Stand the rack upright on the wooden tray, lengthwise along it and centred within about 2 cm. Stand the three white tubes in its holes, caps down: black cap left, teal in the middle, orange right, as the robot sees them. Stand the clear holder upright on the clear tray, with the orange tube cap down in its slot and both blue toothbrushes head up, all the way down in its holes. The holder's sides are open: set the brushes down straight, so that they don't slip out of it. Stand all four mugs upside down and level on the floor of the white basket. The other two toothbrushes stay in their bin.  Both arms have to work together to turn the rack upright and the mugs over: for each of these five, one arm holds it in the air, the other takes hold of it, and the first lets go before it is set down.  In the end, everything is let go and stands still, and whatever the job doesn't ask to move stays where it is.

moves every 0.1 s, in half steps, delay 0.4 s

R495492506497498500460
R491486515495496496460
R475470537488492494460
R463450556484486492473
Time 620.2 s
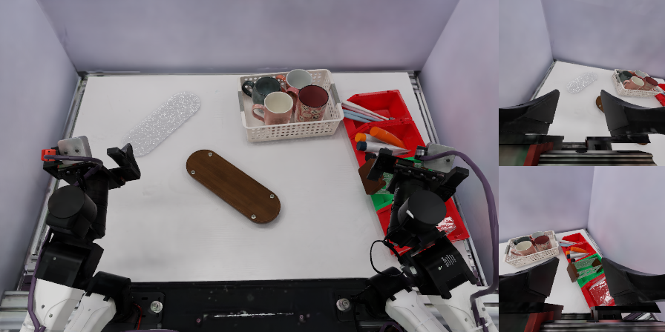C559 R582661356532497595595496468091 L426664362488498599598485511092

R453442574481482492477
R450448579480480493489
R450456579480480493500
R460466553486482495500
R463472556488484497500
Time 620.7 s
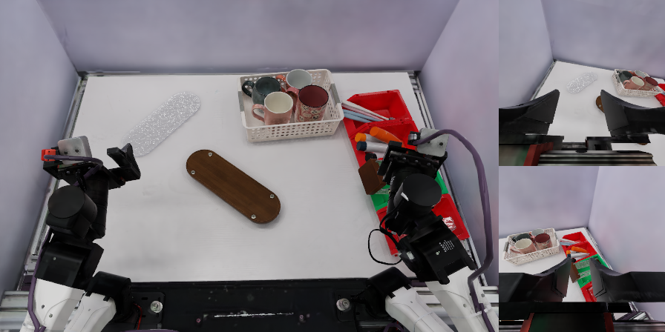C559 R578657363529504596595489471027 L426664362488498599598485511092

R465478560486484498500
R462470575486484498500
R466472564489486499500
R464490565486484498500
R466498564484484499500
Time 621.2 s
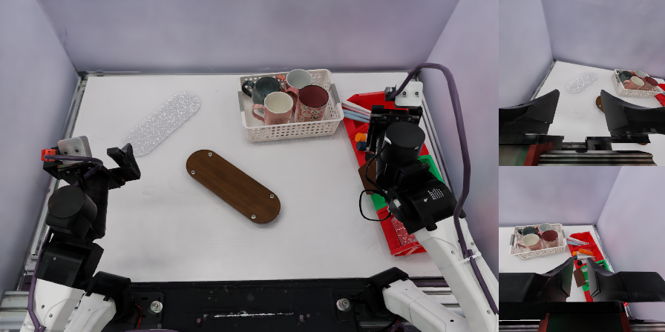C559 R571654375520516597597483483026 L426664362488498599598485511092

R467484576488484501500
R472484562491486502500
R470496563488486501500
R472502565488486501500
R470502579487486503500
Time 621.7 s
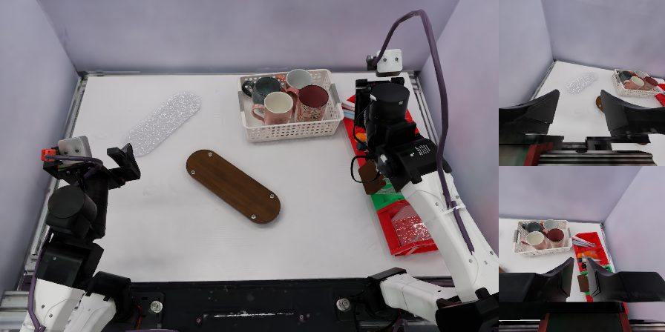C559 R565655388514528595598480491026 L426664362488498599598485511092

R476504564490488503500
R478512560488488504500
R478514560488486504500
R478514573489486506500
R479512561491488505500
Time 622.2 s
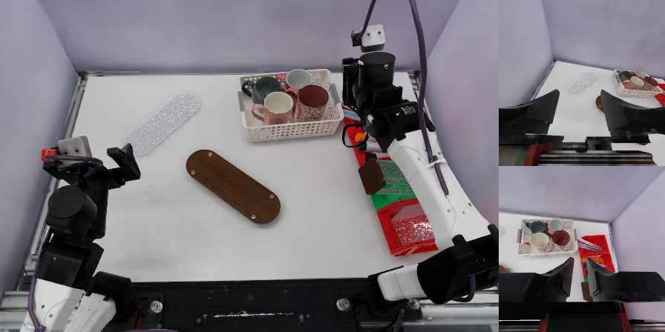C559 R560659404508540591598480501026 L426664362488498599598485511092

R481524557488488504500
R483524556489488506500
R482526569490488507500
R487522555492490506500
R487532553489490506500
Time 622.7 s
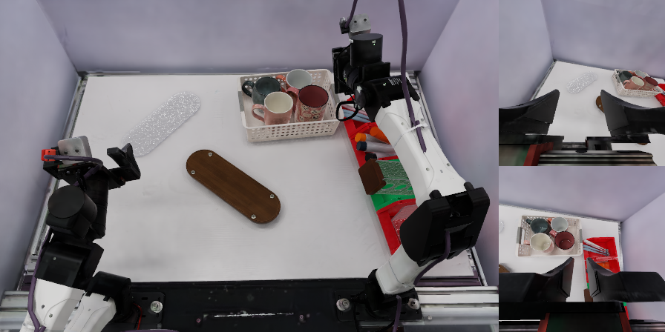C559 R557667415502550586598483508026 L426664362488498599598485511092

R487534553489488506500
R488536563490488507500
R492532552492490506500
R491544545490490507500
R491540537490490507500
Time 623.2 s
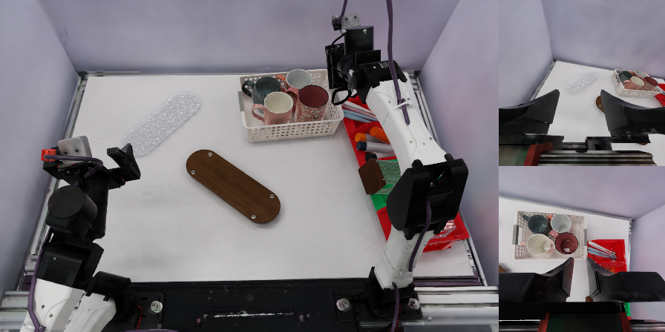C559 R555676425496558581598487513026 L426664362488498599598485511092

R490534540493490508500
R492528536493492508500
R494526528494492505500
R494518522496494505500
R493510518498494504500
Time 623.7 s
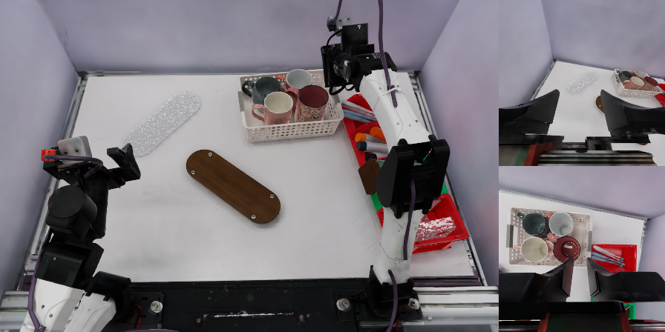C559 R555686433492565575598492518026 L426664362488498599598485511092

R495508516500494503500
R497502515
R497502515501496502500
R498496514
R498498514
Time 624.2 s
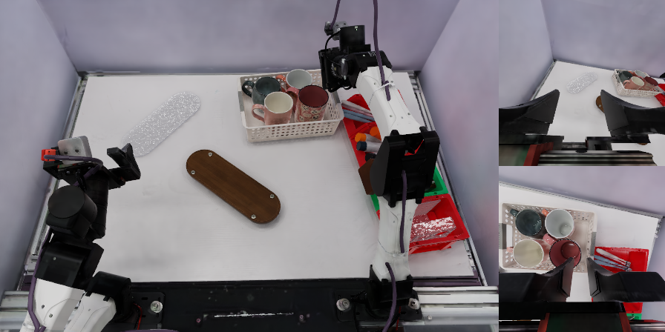C559 R554695436488570570598496520026 L426664362488498599598485511092

R499500511501496502500
R497498510
R497498510
R497494510
R497490510
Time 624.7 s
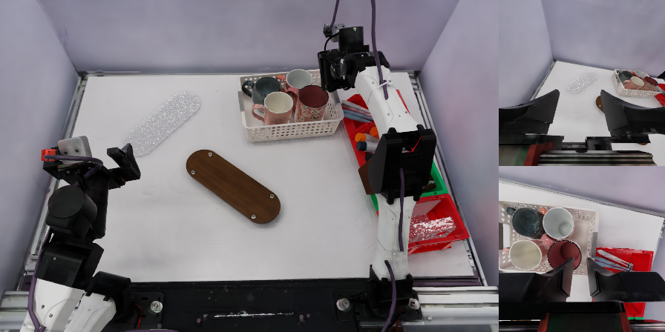C559 R554697437487571569598497521026 L426664362488498599598485511092

R497490510
R497490510
R497490510
R499490508
R499492506
R500494503
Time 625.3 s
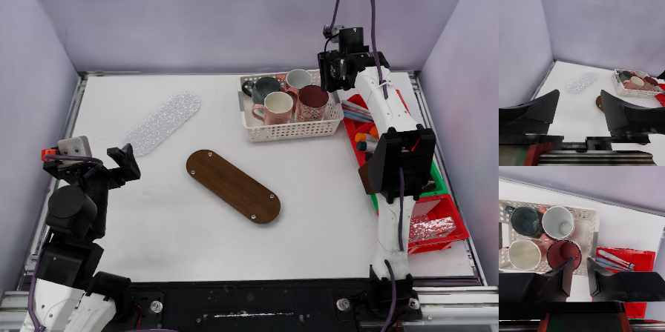C559 R554698437487572568598497522026 L426664362488498599598485511092

hold
hold
R498502501
R497506502
R497518502497500500500
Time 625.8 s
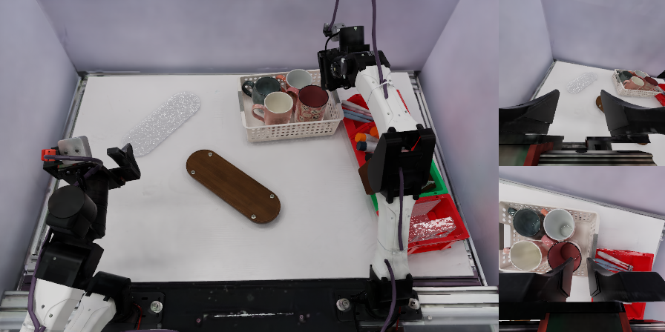C559 R554697438486571569597497523026 L426664362488498599598485511092

R495530504494500499500
R495542504492500499500
R494546502492500499500
R497538500492502499500
R497522500
R499520498
R499518498496502501500
R499520498
R499526498494502499500
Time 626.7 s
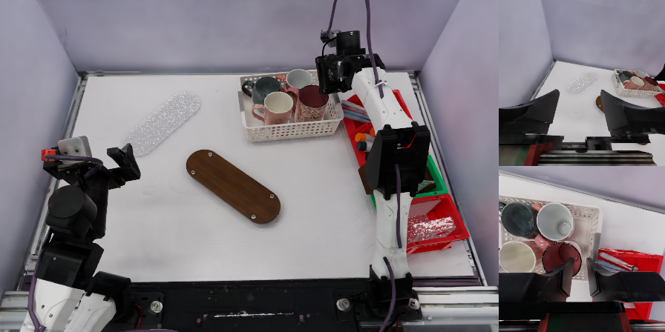C559 R554705439486574565597498523026 L426664362488498599598485511092

R499524498
R498522497
R498518497
R498512497
R498512497
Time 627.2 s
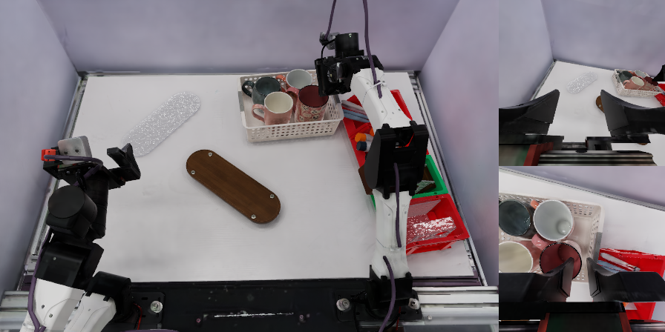C559 R554707439487576564597498523026 L426664362488498599598485511092

R498512497
R499512496
R499512496
R499510496
R498502497
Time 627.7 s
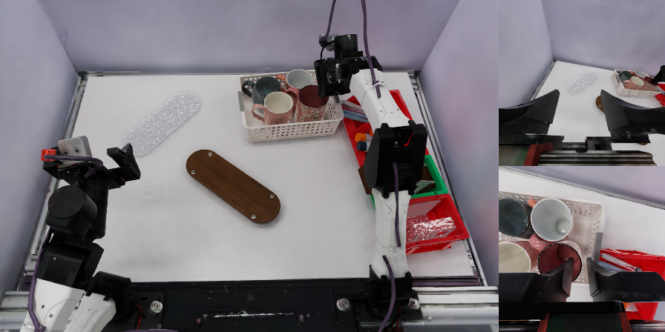C559 R554708439487576564597498523026 L426664362488498599598485511092

hold
hold
R497498500
R497498500
R497496500
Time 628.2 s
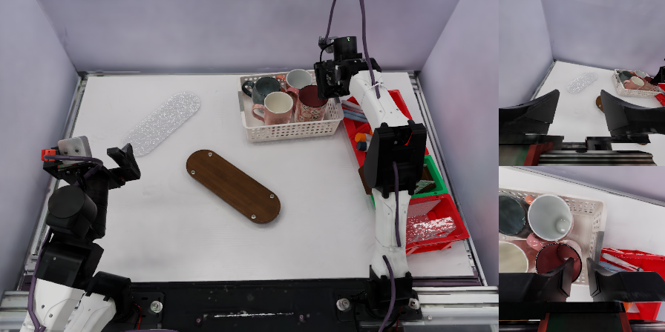C559 R554710439487576563597498523026 L426664362488498599598485511092

R497496500
hold
hold
hold
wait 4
R502498499500500500474
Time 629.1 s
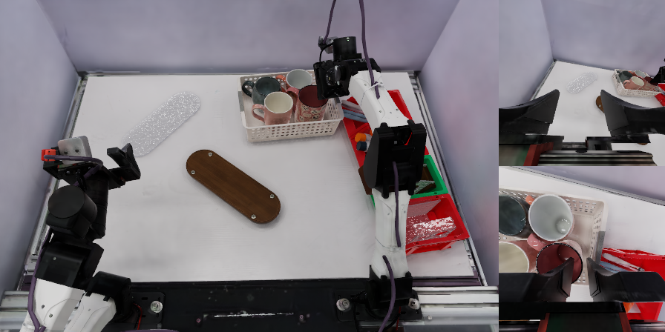C559 R553710438486576563597499523026 L426664362488498599598485511092

R502498499500500500474
R500498500500500500483
R500496500498498501495
R500496500498498501495
R500496500500498500495
hold
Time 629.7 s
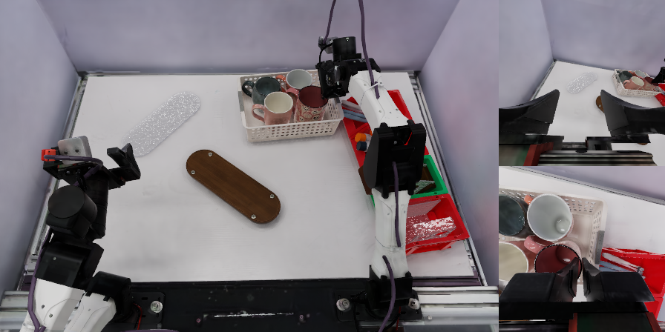C559 R554710438487577563598498522006 L426664362488498599598485511092

hold
hold
hold
R500490503
R499482506504500502495
R500464503508500501495
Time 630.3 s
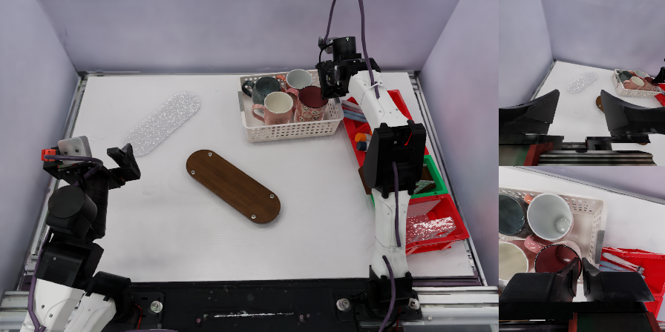C559 R554710438488577563598498522006 L426664362488498599598485511092

R500446503512500503495
R500416497518500504495
R501388492524500505495
R502358483529500505495
R503332478536500508495
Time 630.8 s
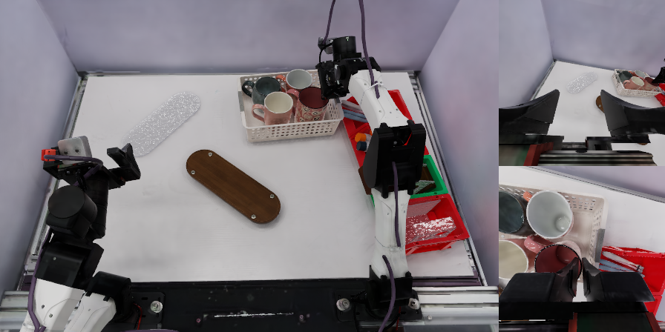C559 R554710437488578562597498522006 L426664362488498599598485511092

R502352483533500507495
R503358480533500507495
R503372478530500507495
R500376460528498506495
R495364448528498506495
R480364437528496506495
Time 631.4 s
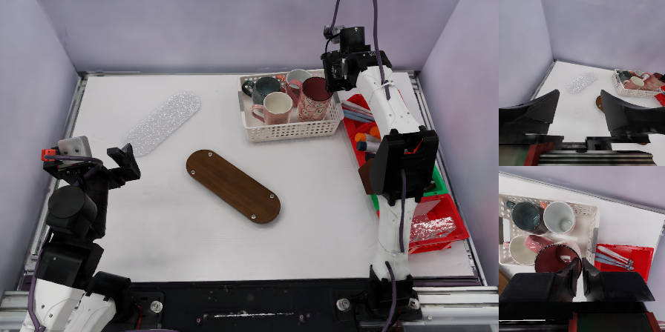C559 R554693434487571569597497522006 L426664362488498599598485511092

R465372431526492508495
R461402446522492506495
R445434449515490506495
R436456453512490506495
R436468453509490505495
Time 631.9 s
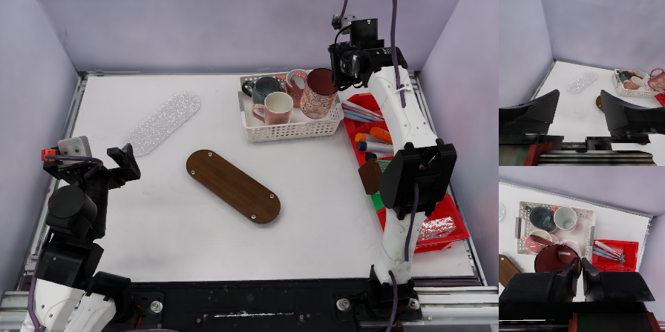C559 R554678425485566574597496523006 L426664362488498599598485511092

R426470453510490507495
R423464459512490509495
R420464461515492509495
R438462475516496511495
R439466474516496511495
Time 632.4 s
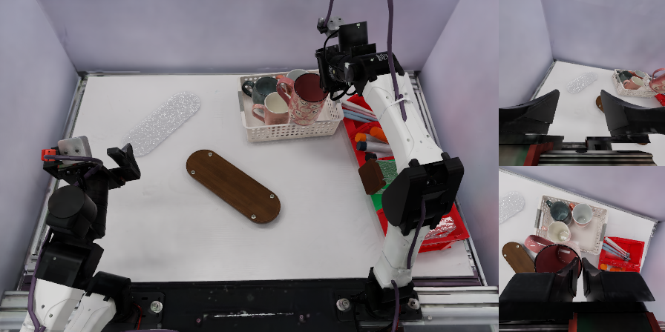C559 R542676415478568570594496533006 L426664362488498599598485511092

R438466475516496511495
R430466471516494511495
R436460479519496511495
R434460473518494514495
R435462472518494514495
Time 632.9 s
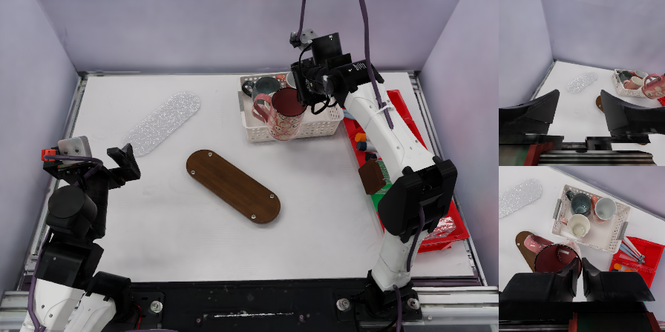C559 R529679406472570566591497541006 L426664362488498599598485511092

R429464466518494514495
R438460475519496515495
R435462472519494515495
R437464468518494517495
R432464461518494517495
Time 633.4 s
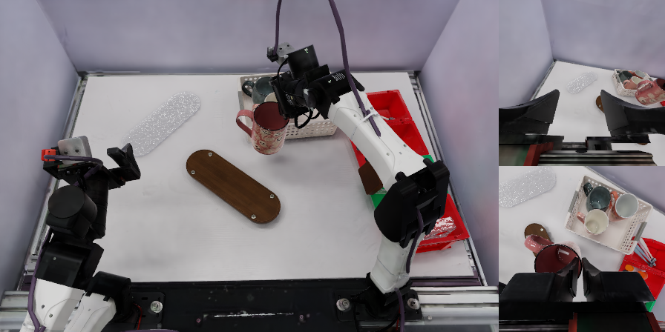C559 R517682398467572561587497550006 L426664362488498599598485511092

R440460468518496517495
R439462464516494518495
R441464462516494518495
R437468455515494516495
R446464463515496516495
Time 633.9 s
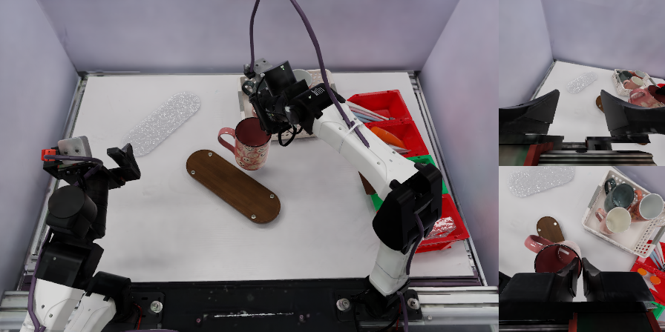C559 R507685389462573557582498557006 L426664362488498599598485511092

R444466460515496516495
R447468457513496517495
R443470448513494517495
R450468458513496517495
R447470457513494520495
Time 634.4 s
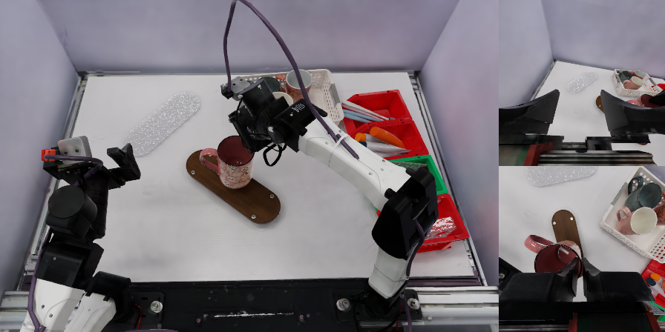C559 R495688378457574552576499565006 L426664362488498599598485511092

R447476460513496520495
R441480457513496520495
R430490458512494519495
R422498464512494519495
R430498481511498517495
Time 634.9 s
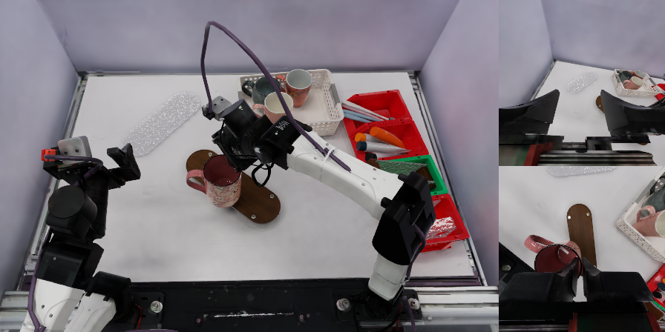C559 R488691367454575548571499571006 L426664362488498599598485511092

R437516500508502514495
R444530513506504511495
R449530519506506511495
R452516519507506512495
R455504517508506514495
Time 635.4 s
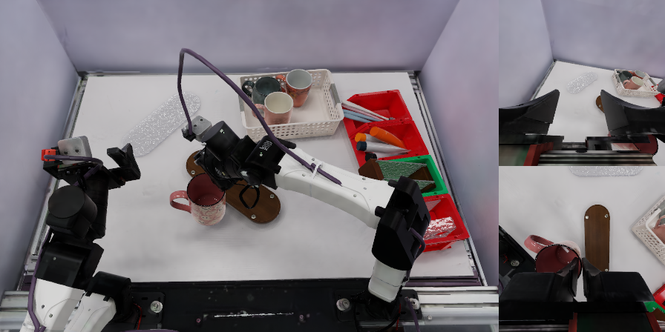C559 R477694356448574543564499577006 L426664362488498599598485511092

R459496516509506515495
R463490518509506515495
R465488520509506515495
R465490520508506514495
R468486517508506514495
